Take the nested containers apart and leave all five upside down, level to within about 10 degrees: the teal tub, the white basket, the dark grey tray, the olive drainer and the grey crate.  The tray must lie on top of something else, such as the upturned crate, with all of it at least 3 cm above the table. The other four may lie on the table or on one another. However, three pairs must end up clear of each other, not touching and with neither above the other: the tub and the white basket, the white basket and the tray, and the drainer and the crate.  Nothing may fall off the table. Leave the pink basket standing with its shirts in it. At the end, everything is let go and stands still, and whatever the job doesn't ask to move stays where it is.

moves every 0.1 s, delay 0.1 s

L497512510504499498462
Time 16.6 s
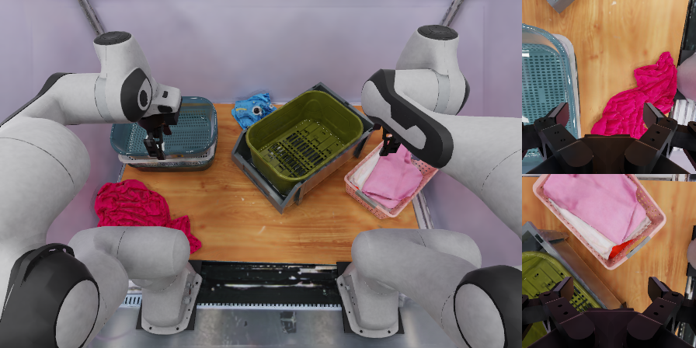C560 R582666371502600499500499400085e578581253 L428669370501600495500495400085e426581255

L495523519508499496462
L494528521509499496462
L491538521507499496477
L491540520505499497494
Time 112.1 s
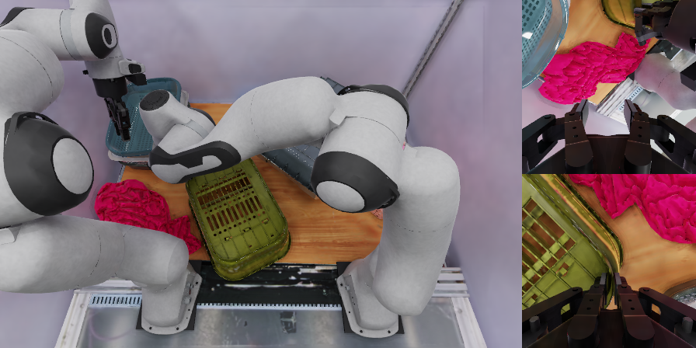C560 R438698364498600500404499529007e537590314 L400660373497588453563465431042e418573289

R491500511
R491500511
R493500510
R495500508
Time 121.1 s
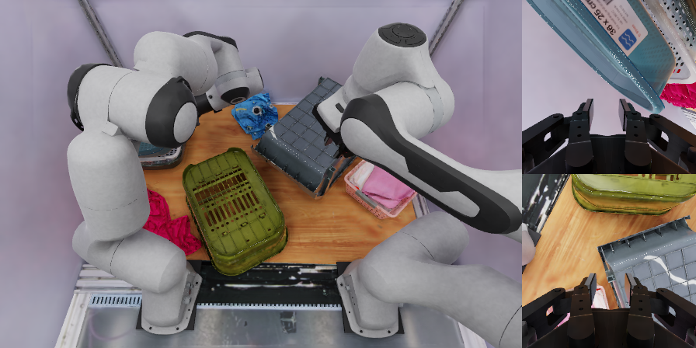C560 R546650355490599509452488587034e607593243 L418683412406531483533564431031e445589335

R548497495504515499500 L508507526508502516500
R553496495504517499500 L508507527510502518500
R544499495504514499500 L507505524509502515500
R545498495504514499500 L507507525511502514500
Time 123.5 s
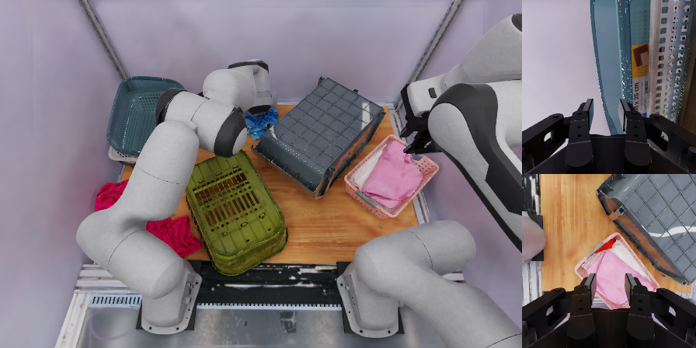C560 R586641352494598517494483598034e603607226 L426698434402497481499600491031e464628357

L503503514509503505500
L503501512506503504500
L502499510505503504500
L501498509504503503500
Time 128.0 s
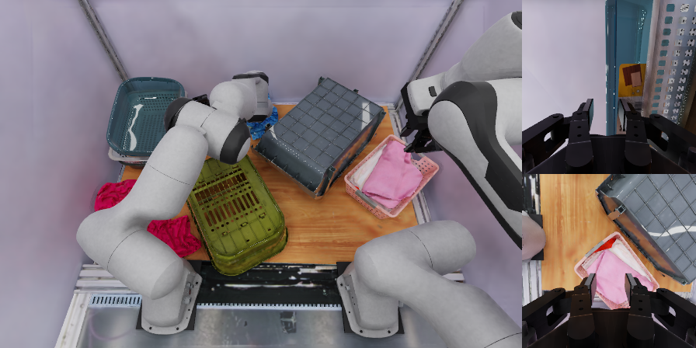C560 R586641353495599516494483598034e603607226 L422701437403484483484599497031e465637360

hold
hold
hold
L500500499500500500469
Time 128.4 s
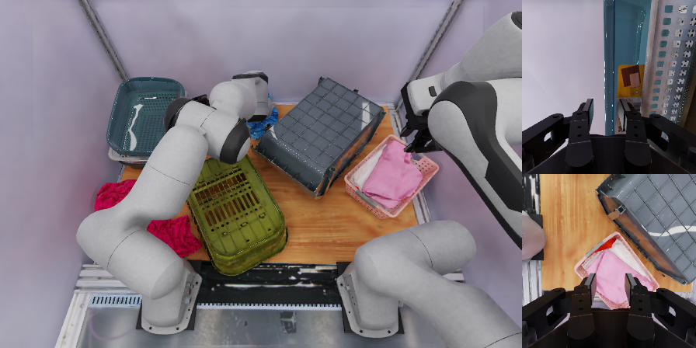C560 R586641353495599516494483598034e603607226 L422702437403484484484599497031e465637360

L500500499500500500469
L500500499500500500470
L500500499500500500485
L500499499500500500488
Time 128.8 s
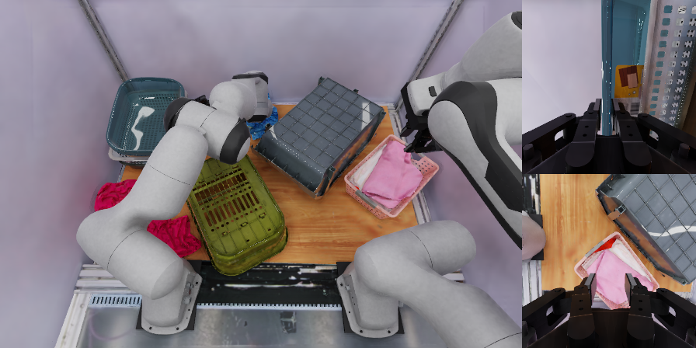C560 R586641353495599516494483598034e603607226 L422702437403484484485599497012e465637360

L500499499500500500488
L500499499500500500488
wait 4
L501491499
L502483499
L502474499
L503466499500501501490
L505456498
L507449497
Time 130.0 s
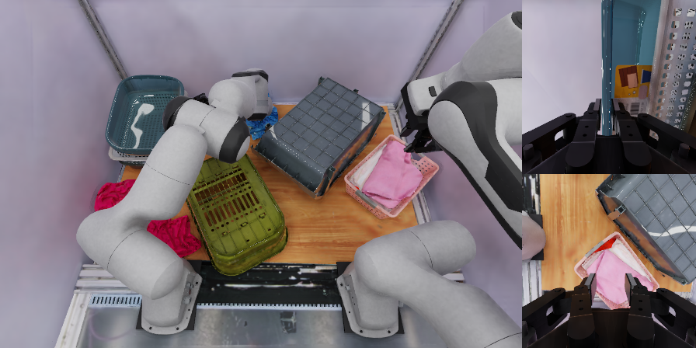C560 R586641353495598516494483598034e603607226 L422699438402485484485599499012e465635359

L510443496
L512438495497500501490
L510451495496500501490
L507466494496500501490
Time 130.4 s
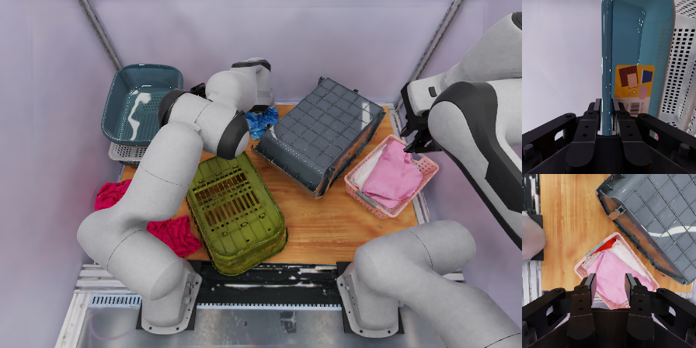C560 R586641352494598516494483598034e603607226 L424684438402486484485599500012e464627357

L503480494496500502490
L501488495496500503490
L500491496496500503490
L501490497497500502490
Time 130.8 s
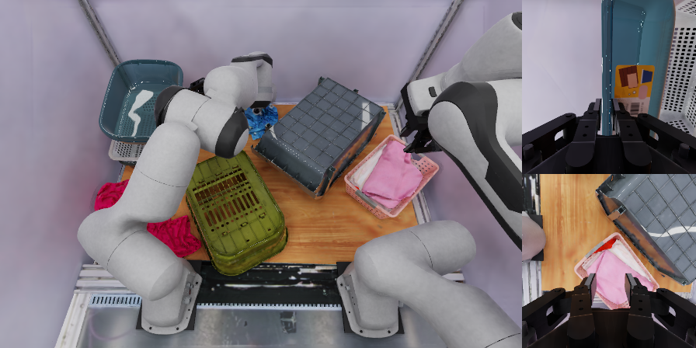C560 R586641352494598517494483598034e603607226 L425682438402486485486599500012e465624355

L502490498
L503491499
L502493499
L501496499
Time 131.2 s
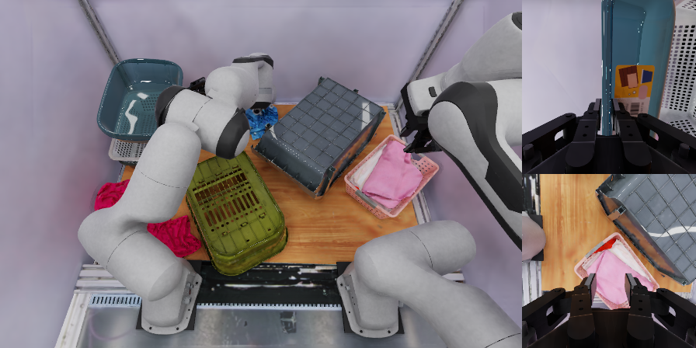C560 R586641352494598517494483598034e603607226 L425680437402484485484599497012e465623354

hold
hold
L498502500
L499502501
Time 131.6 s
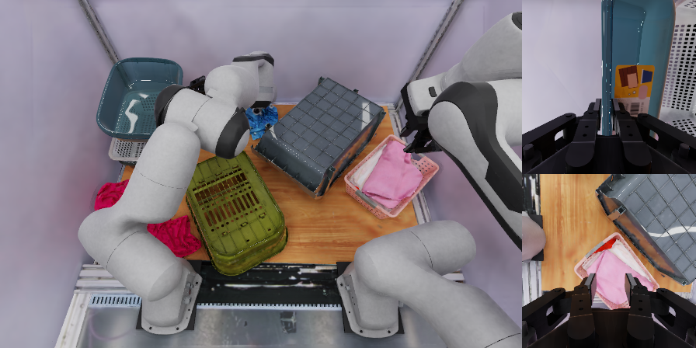C560 R586641352494598517494483598034e603607226 L425679437402484485484599497012e465622354

L499502501
L500502501
L500502501
L500502501
L500502501
L500502501
L514486500499498492490
L529470499499497484490
L543456498498495476490
L553446494497493470490
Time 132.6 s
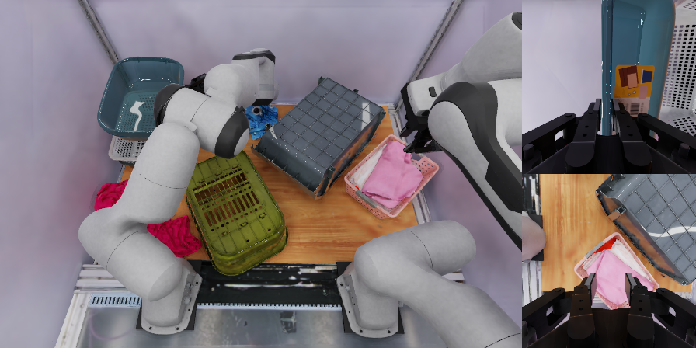C560 R586641352494598517494483598034e603607226 L430674438402490485491599496012e465619352

L555443491497492468490
L553447490496492468490
L548455491497493468490
L544463493497493468490
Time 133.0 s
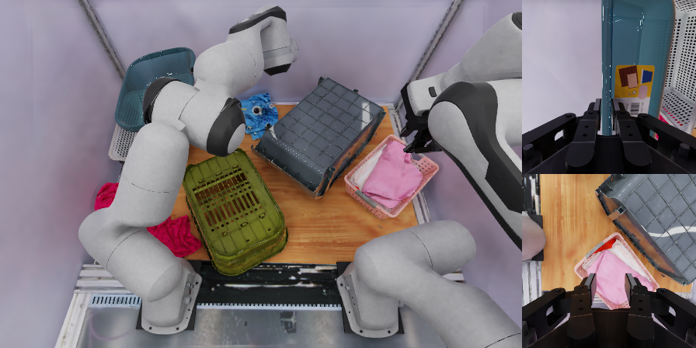C560 R586641352494598517494483598034e603607226 L444655436404519480521598494012e463611348

L538469495497495469490
L534472496498496468490
L527475497499497468490
L522476497499497467490
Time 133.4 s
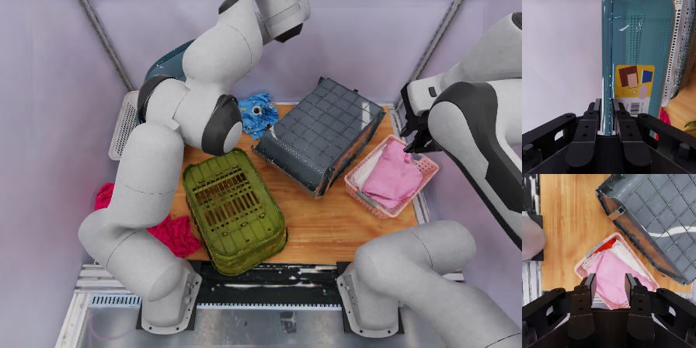C560 R586641352494598517494483598034e603607226 L454644435413544478546588495012e462607346

L518477497500498467490
L515477497501499467490
L515478497502500467490
L515478499503501467490
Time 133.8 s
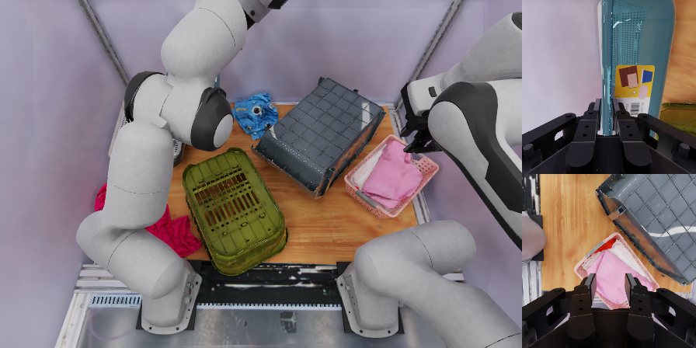C560 R586641352494598517494483598034e603607226 L456637435427564477567574497012e457603345

L516477500503502467490
L516477500503502467490
L517477500503503467490
L518477500504503467490
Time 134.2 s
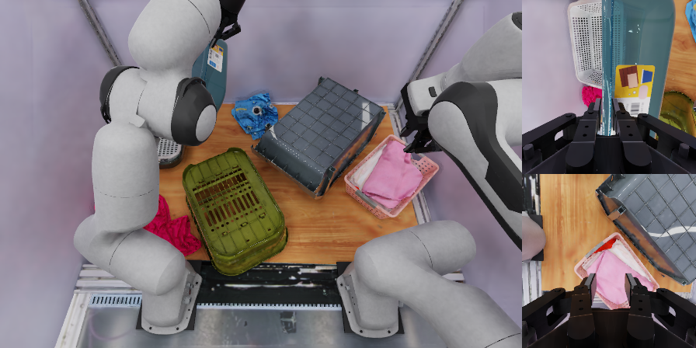C560 R586641352494598517494483598034e603607226 L459628434451585480587549499012e449596342

L519479500504503467490
L520482498503502467490
L522488497502503467490
L524493496502503467490
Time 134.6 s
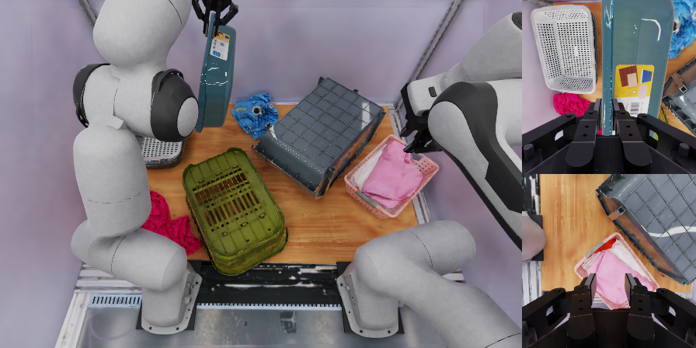C560 R586641352494598517494483598034e603607226 L462623435475595485597526499011e443591338

L526499496501503468490
L528503494501503468490
L531509493500503468490
L533512493500503467490
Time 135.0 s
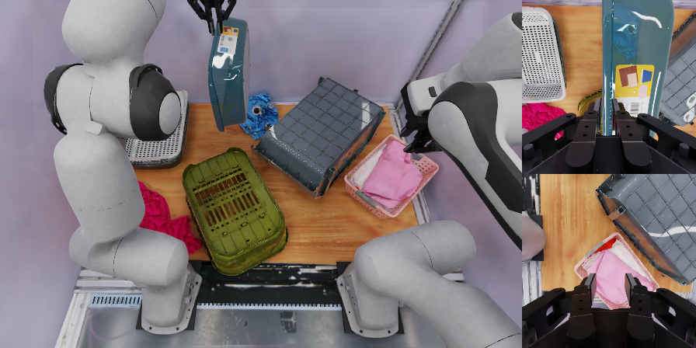C560 R586641352494598517494483598034e603607226 L468623435506599486600494496011e436586333

L534515493500503467490
L534515493500503467490
L533515493500503468490
L533515493500502468490
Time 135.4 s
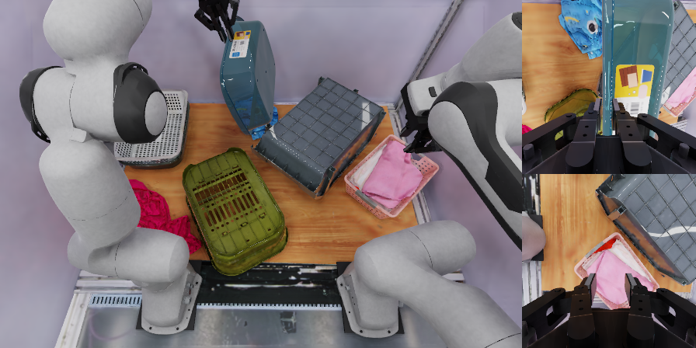C560 R586641352494598517494483598034e603607226 L476629435533593484593465492011e432583329

L534517494500501467490
L535519496500501467490
L535524497500500468490
L535527498499500468490
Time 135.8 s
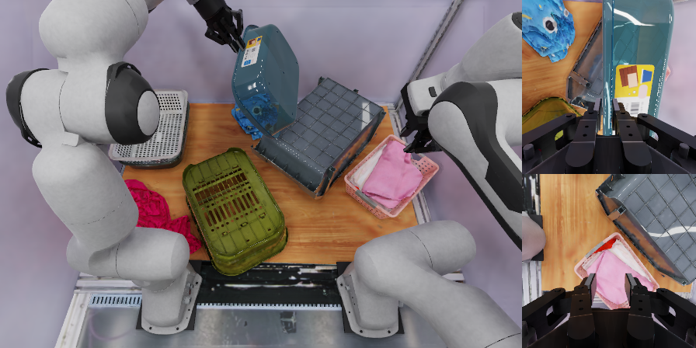C560 R586641352494598517494483598034e603607226 L484637434558580481580440490011e430582327

L528518500500499475490
L527519502499498477490
L528521507499498477490
L528520509499498477490
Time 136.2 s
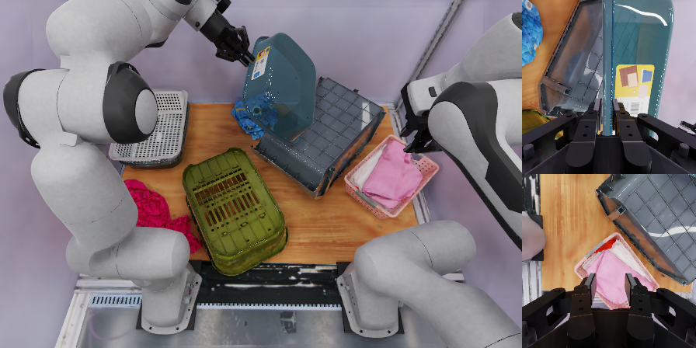C560 R586641352494598517494483598034e603607226 L490646431571568479567427490011e429582328

L529527512498498476490
L529531514497497476490
L529531515497497476490
L529533516497497476490
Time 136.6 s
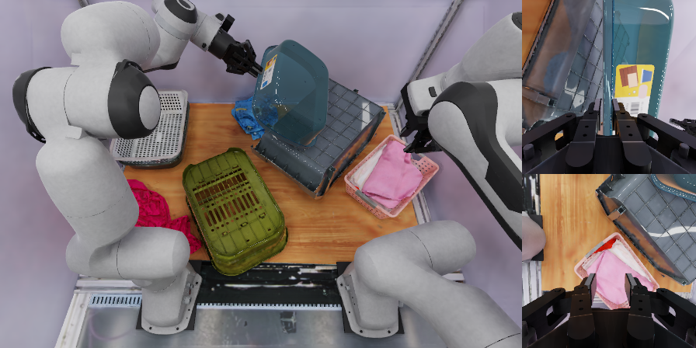C560 R586641352494598517494483598034e603607226 L498657431583551476551414492011e429586333

L529533516497497476490
L529531517497497476490
L529531517496497475490
L528530518496497475490
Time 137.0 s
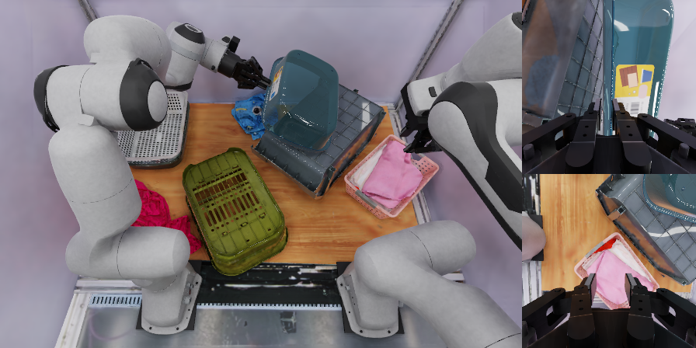C560 R586641352494598517494483598034e603607226 L505670431590535475535406494011e429592342

L526527518496497476490
L519516518497497480490
L517509520498497481490
L514503521498497482490
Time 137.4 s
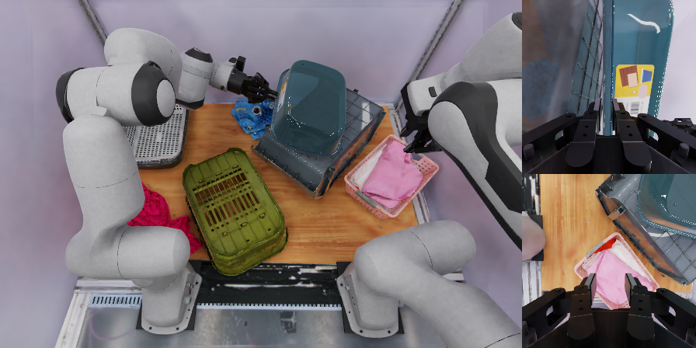C560 R586641352494598517494483598034e603607226 L510681430594522474522403497011e429599350

L513501520498497483490
L513501520498497484490
L511500520498497485490
L510499520498497486490
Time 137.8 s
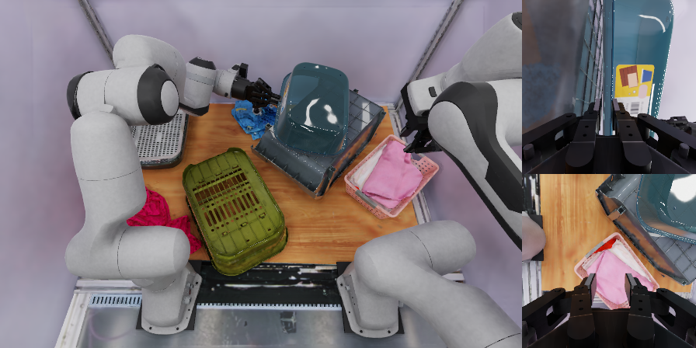C560 R586641352494598517494483598034e603607226 L514685431595513473513401498011e429605355

L509497520499497487490
L508496519499496488490
L508496519499496488490
L507495518498496488490
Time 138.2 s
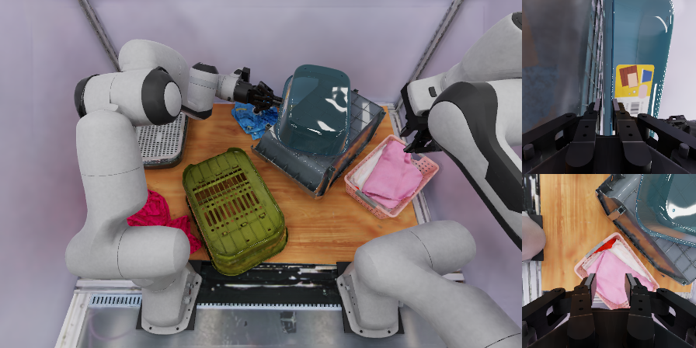C560 R586641352494598517494483598034e603607226 L515688431596509472509400499011e429609358

L506493518498496489490
L504491519499496490490
L503489519499496490490
L503488518499496491490
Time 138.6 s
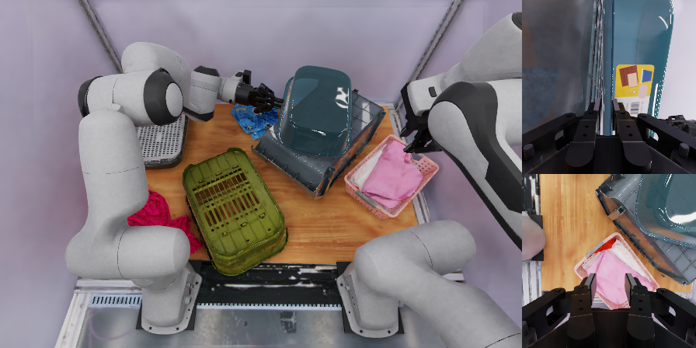C560 R586641352494598517494483598034e603607226 L516690432596507472507400499011e429611359

L503488518499496491490
L503488517499496491490
L502491515499497493490
L501496510499498495490
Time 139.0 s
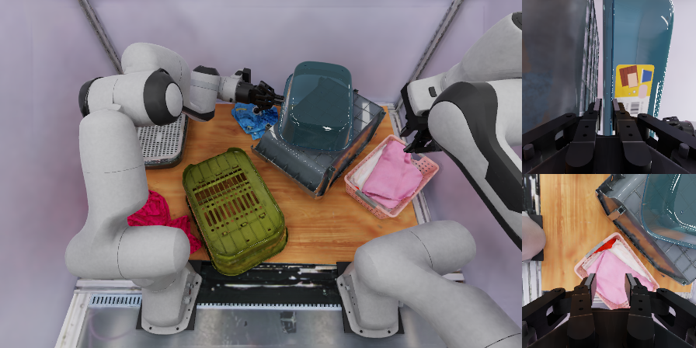C560 R586641352494598517494483598034e603607226 L517687435597502475502400500011e428612360

L500499506
hold
hold
L501498498
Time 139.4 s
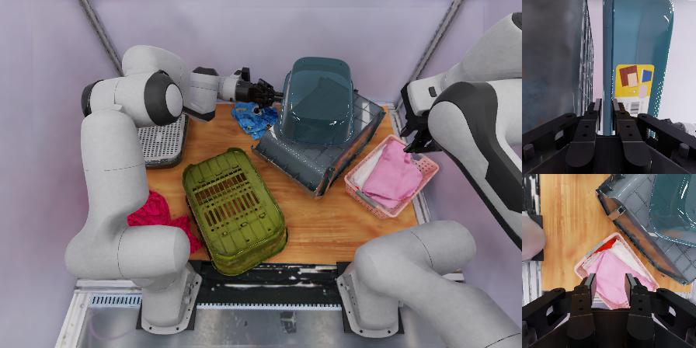C560 R586641352494598517494483598034e603607226 L516687437597498476498400501011e427614361

L501498497
L500499498
L500499498
L500499498
L500499498
L500499498
L500499498
L499507498
L498513498499500500490
L498516498
L498519498
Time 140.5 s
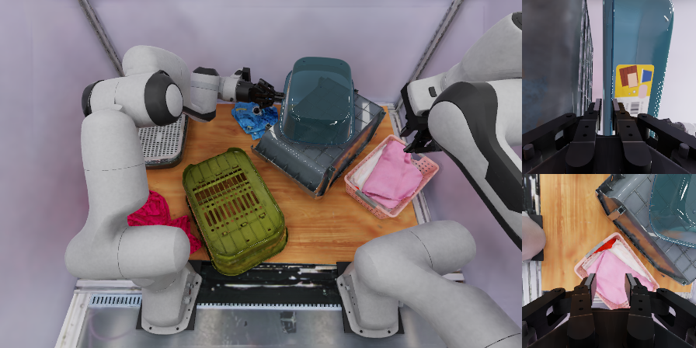C560 R586641352494598517494483598034e603607226 L517687436597498475498400501011e427615361

L498521499499500499490
L498522500
L499519500
L499518501
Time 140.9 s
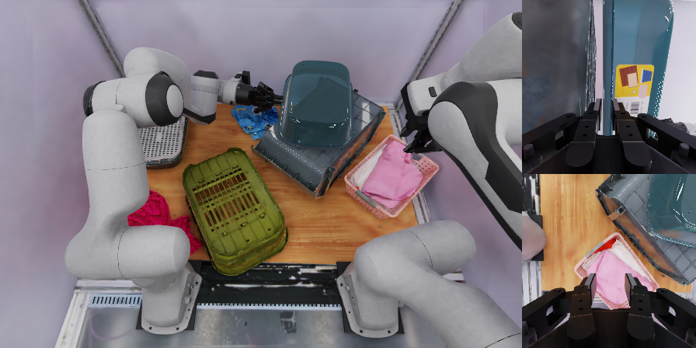C560 R586641352494598517494483598034e603607226 L516690436597498476498400502011e427616362

L499517502
L499517503
L499515503
L499513504
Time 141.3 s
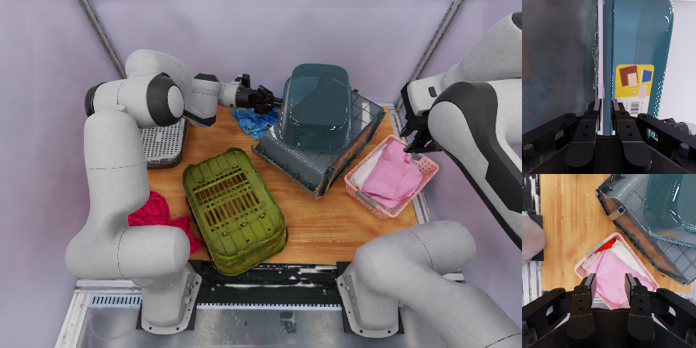C560 R586641352494598517494483598034e603607226 L516693435597497476498400502011e427617363

L500511504
L500509504
L500509504
L500509504
L500508504
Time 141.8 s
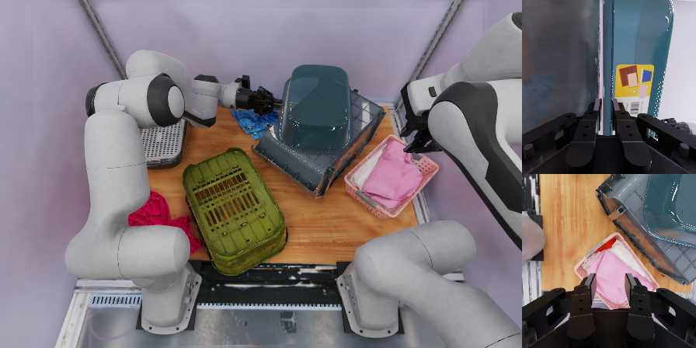C560 R586641352494598517494483598034e603607226 L516694435597497476498400502011e427618363

L500507503
L500504501
hold
hold
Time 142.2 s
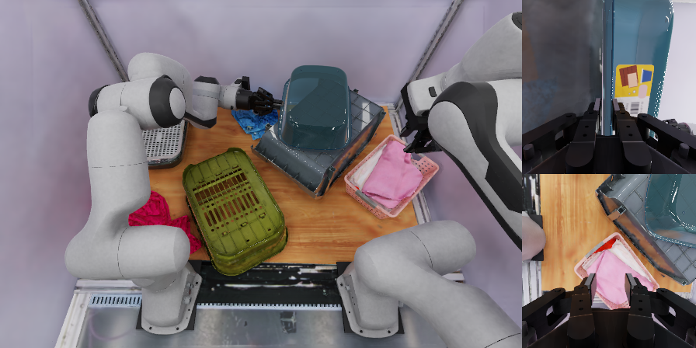C560 R586641352494598517494483598034e603607226 L516696436597496476497400502011e427620364

L500500498
L501500498
L500500498
L500500498
L499500498
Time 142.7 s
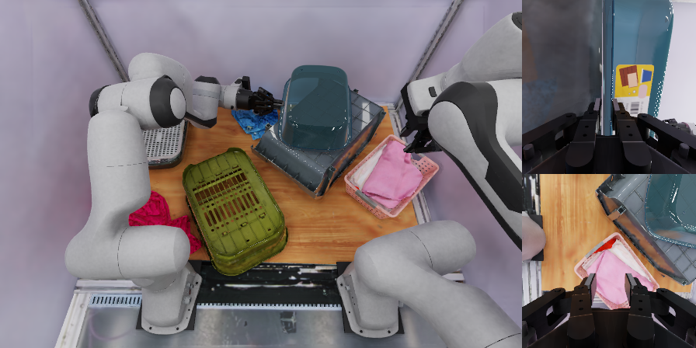C560 R586641352494598517494483598034e603607226 L516696436597496476497400502011e427621364

L499500498
L499500498
L499500498
L499500498500501500519
L499500498500501500519
L499500499500501500519
L499501500500500500511
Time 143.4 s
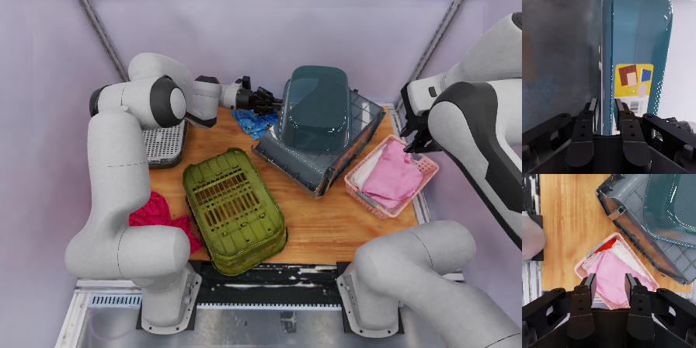C560 R586641352494598517494483598034e603607226 L516695436597496475497400502030e427621364

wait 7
L492501501
L483501503
L472501502500498502500
L464500501500496503500
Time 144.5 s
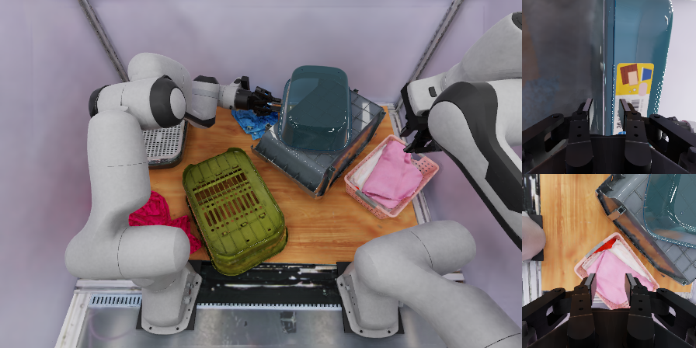C560 R586641352494598517494483598034e603607226 L514696436597497475498400501031e427620364

L459499495500490507500
L458498486501485511500
L470496483501487511500
L475493480501485512500
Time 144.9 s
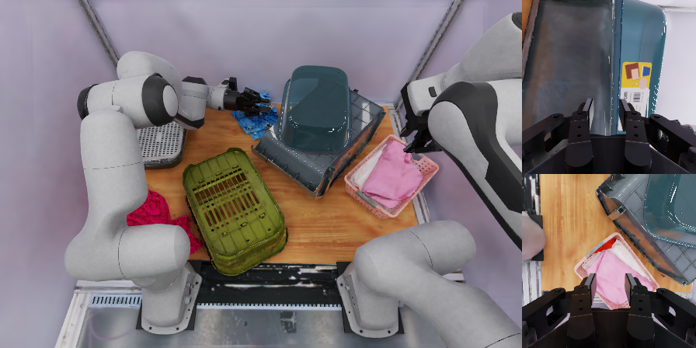C560 R586641352494598517494483598034e603607226 L502700437598505483505400501031e423615361

L479492481501484511500
L480494483501483511500
L484494486501486507500
L485495487501487506500
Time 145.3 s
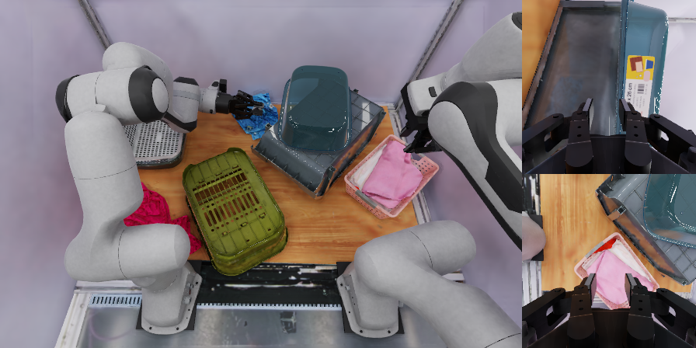C560 R586641352494598517494483598034e603607226 L496699434599516494516401502031e422605354

L486496490501488505500
L487497492501488505500
L488497492501489505500
L488496493501489504500
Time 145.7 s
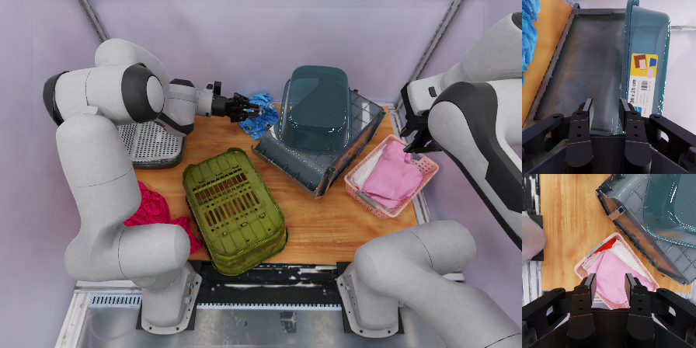C560 R586641352494598516494483598034e603607226 L493700432598521500521402502031e423599350

L489495493501490504500
L489495493501490504500
L490495493501491503500
L493494495501492502500
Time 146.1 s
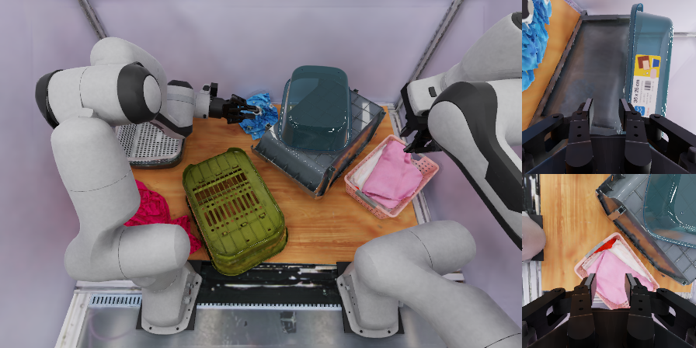C560 R586641352494598516494483598034e603607226 L490700431597525504524403503031e423596347

L495494496501493501500
L497495497501494500500
L498495498501494500500
L498496498501495500500
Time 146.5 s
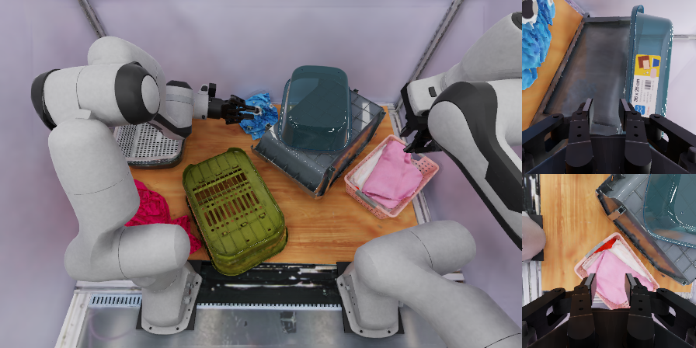C560 R586641352494598516494483598034e603607226 L489699430596526506526403504031e423595345

L498496498501495500500
L498496497501496500500
L499496497501497500500
L500497498
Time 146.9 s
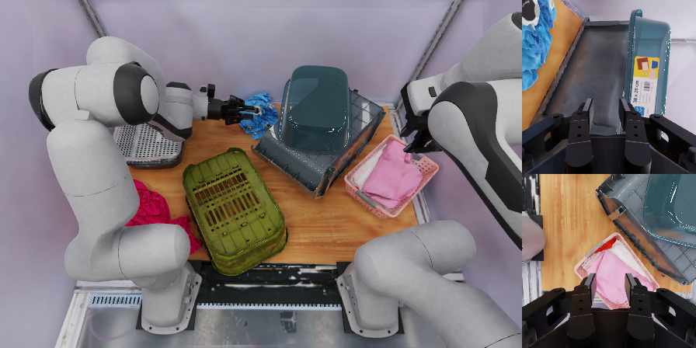C560 R586641352494598516494483598034e603607226 L489699430596526510525403504031e423594344

hold
hold
L501501502
L501502502
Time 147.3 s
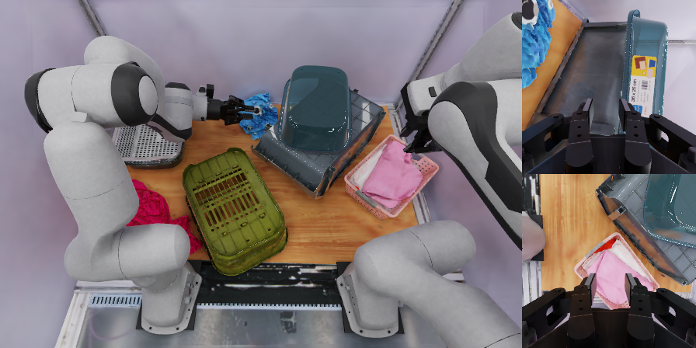C560 R586641352494598517494483598034e603607226 L489698429596526511526403504031e424592342

L501502502
L501502502
L501502502
L501502502
L501502502
L496499492494499506500
L490497481489498512500
L486493470484498518500
L483487459481499522500
L480482455481499525500
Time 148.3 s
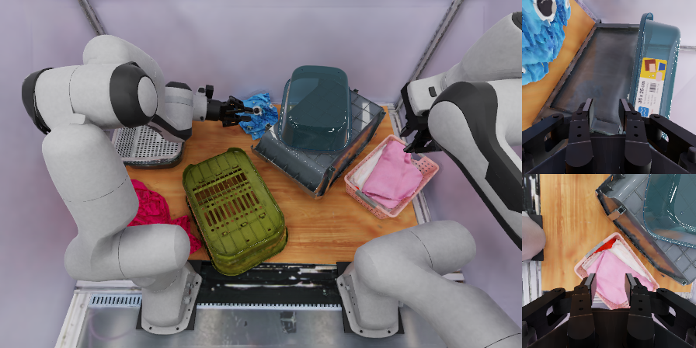C560 R586641352494598517494483598034e603607226 L486700426592538510536408515031e425588337

L477482456482498526500
L474486462485499528500
L472491468487500529500
L471497479491501530500
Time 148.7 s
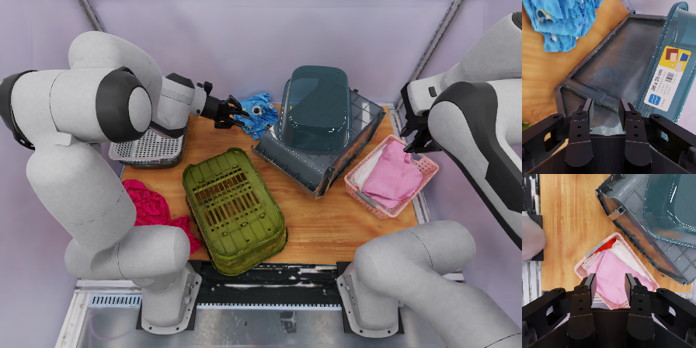C560 R586641352494598517494483598034e603607226 L482696418582558505555421527031e427582326

L471501488494502530500
L472505495496503530500
L472506499498503530500
L472506504499504529500
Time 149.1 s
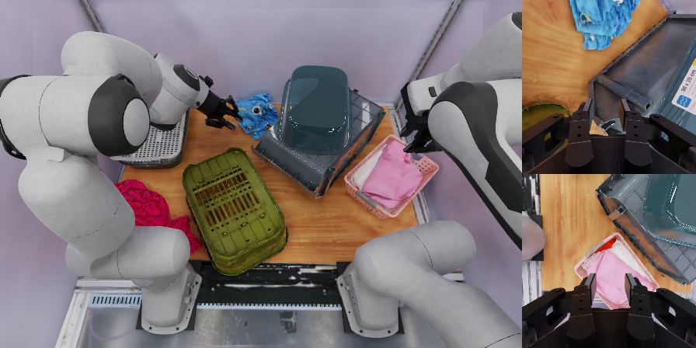C560 R586641352494598517494483598034e603607226 L475697415561579499576441529031e429579320

L473504507499504529500
L472503509500504529500
L472503511500503530500
L472504512500503530500
